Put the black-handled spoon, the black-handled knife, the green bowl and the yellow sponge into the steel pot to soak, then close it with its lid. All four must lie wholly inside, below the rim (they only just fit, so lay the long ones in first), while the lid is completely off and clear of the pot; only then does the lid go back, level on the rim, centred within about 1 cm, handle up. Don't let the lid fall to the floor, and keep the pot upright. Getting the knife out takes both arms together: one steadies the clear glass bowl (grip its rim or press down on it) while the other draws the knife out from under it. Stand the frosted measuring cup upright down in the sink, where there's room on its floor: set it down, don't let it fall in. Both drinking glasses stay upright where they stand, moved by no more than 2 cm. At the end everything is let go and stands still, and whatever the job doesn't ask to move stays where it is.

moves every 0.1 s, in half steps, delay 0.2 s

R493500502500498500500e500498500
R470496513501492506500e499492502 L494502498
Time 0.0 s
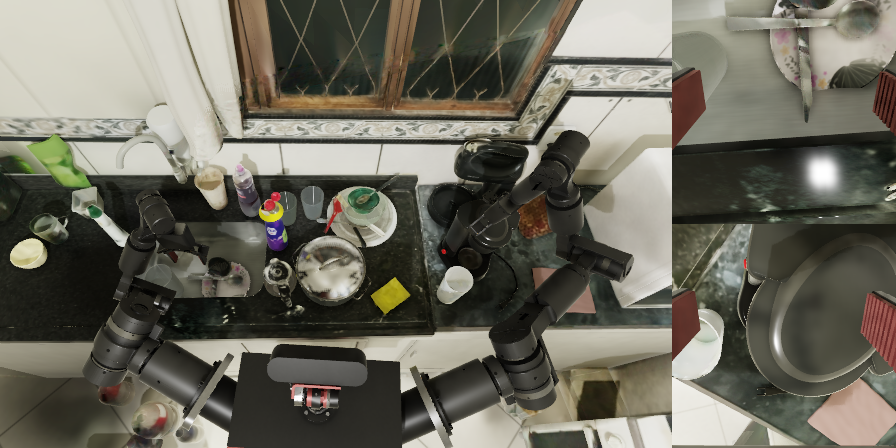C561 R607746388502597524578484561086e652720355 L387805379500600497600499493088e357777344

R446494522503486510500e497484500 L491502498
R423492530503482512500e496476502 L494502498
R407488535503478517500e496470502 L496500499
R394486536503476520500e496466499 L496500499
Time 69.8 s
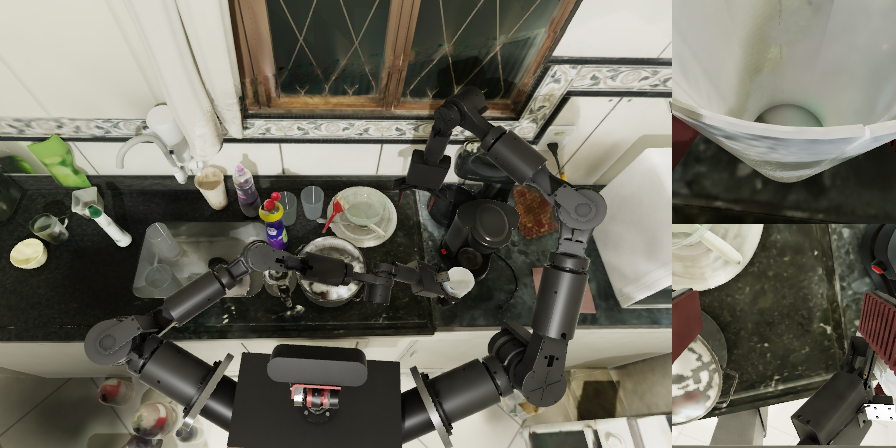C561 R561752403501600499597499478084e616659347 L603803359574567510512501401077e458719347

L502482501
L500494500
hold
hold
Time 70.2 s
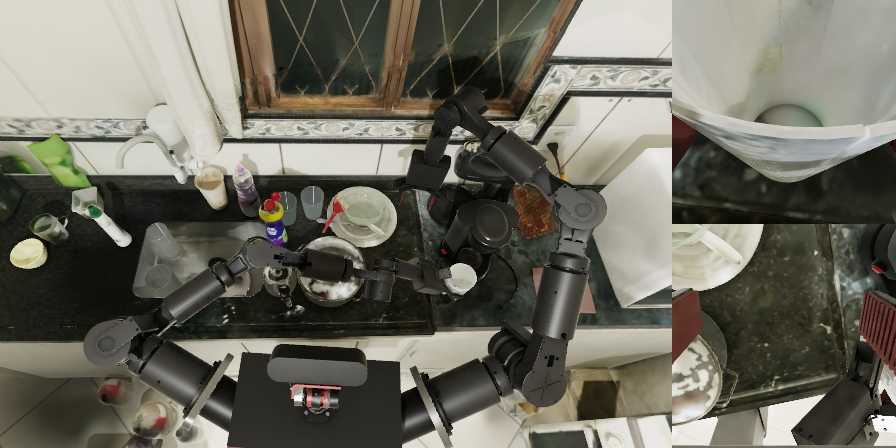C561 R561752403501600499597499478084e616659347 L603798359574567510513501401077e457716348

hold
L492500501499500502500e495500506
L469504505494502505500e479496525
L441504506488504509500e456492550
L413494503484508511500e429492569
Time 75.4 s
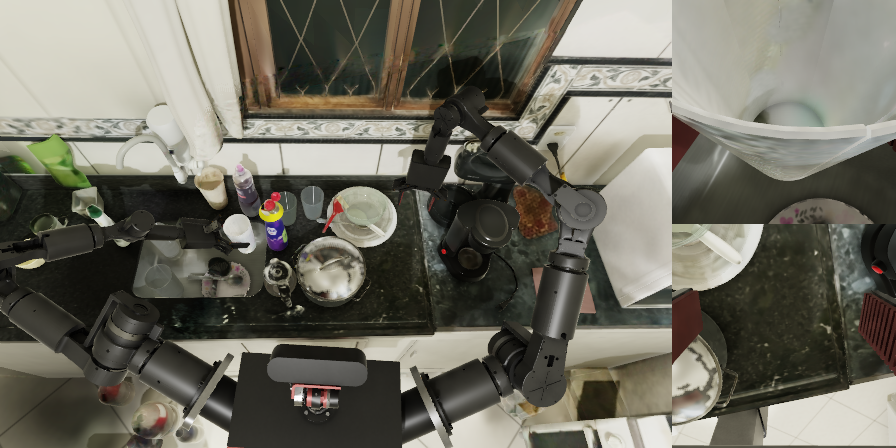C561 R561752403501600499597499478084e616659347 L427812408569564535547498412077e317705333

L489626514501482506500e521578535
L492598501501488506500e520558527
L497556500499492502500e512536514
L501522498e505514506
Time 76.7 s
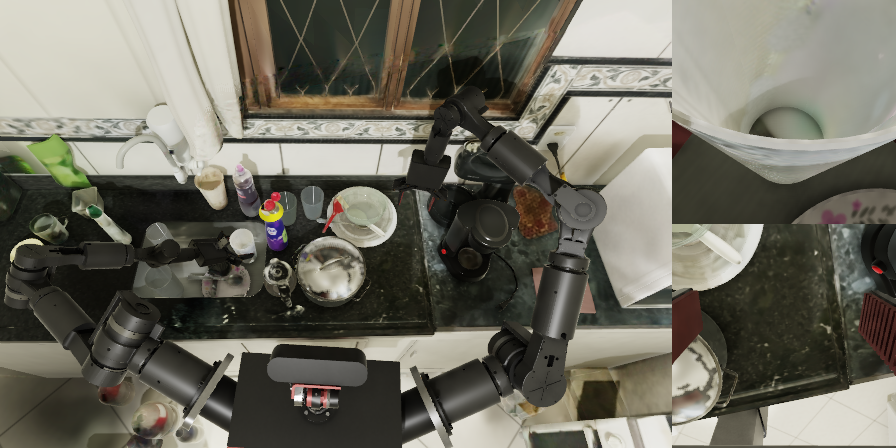C561 R561752403501600499597499478084e616659347 L423842412560567545560500420083e322722342

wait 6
L487492490499500502500e495482494
L453472466494502505500e482442477
L418450437489504512500e472398454
L401442419488506516500e475376437
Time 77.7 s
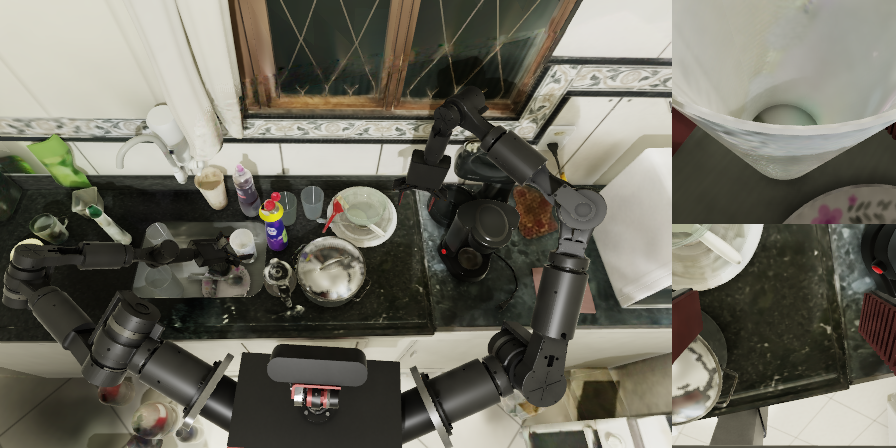C561 R561752403501600499597499478084e616659347 L421840410560568544560499420084e321719340

L407446421487502515500e483386433
L436464442492500511500e493422452
L472486477496500505500e498466479
L492496497
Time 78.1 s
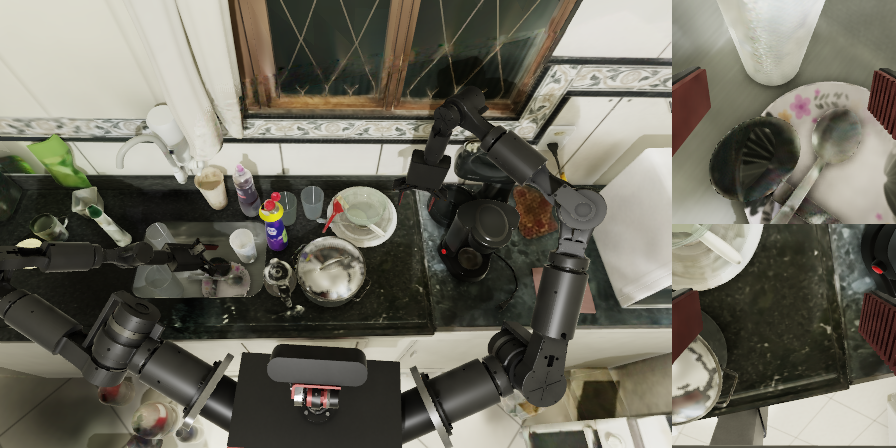C561 R561752403501600499597499478084e616659347 L402829394553577535558497419084e317699330

hold
hold
hold
hold
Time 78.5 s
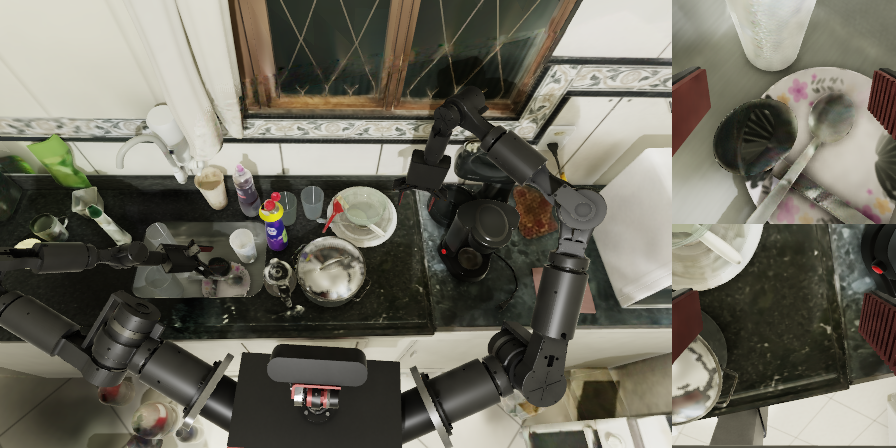C561 R561752403501600499597499478084e616659347 L402829393553577535558496419084e316695328

hold
hold
hold
hold
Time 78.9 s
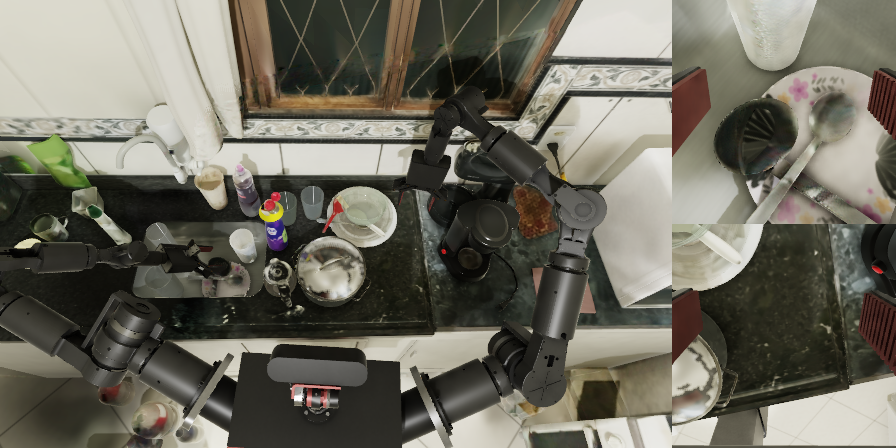C561 R561752403501600499597499478084e616659347 L402829393553578535558496419084e316695328

hold
hold
hold
hold
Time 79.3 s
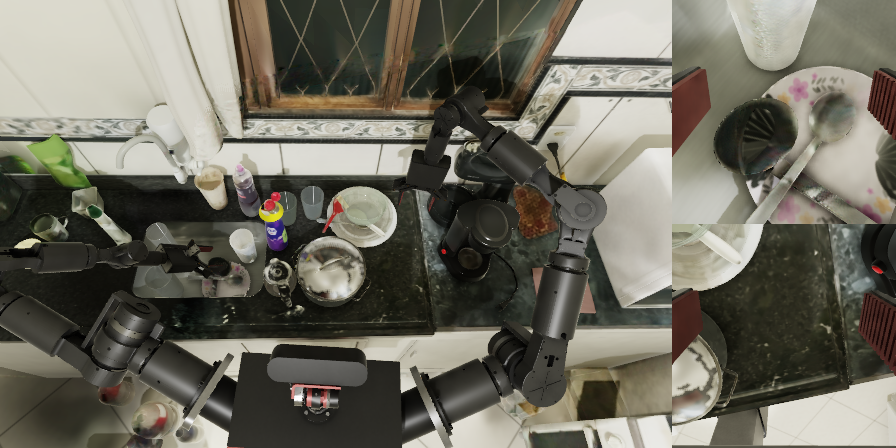C561 R561752403501600499597499478084e616659347 L402829393553577535558496419084e316695328

hold
hold
hold
hold
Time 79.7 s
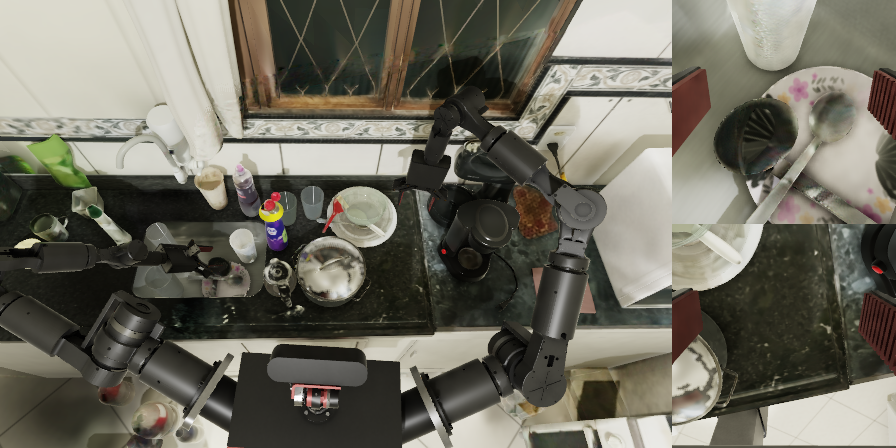C561 R561752403501600499597499478084e616659347 L402829393553577535558496419084e316695328

done
